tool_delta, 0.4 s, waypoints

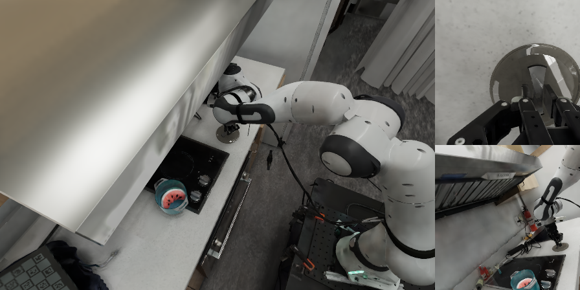R 48 849 662, 0 100 0, 57 0 -82, 21. Camera 1065, 0 83 56, 100 0 0

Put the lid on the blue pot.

R499504498500500501480
